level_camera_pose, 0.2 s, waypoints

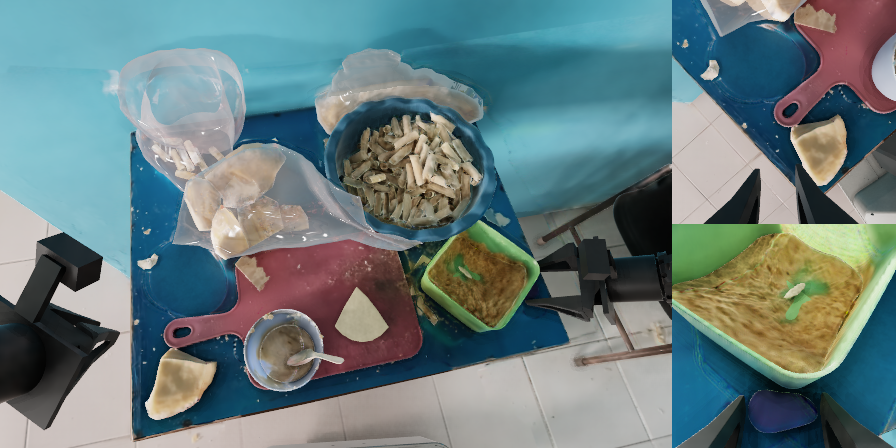R 304 563 155, -76 64 10, 12 -1 99, 47. L -229 426 62, 19 92 35, 87 1 -50, 22. Camera 581, 3 91 40, 100 -3 0
R576641289424564510512499599047 L443606266519592535587501450022

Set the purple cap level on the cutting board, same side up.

R577638289424564509512500599034 L443607265519592535587501450022
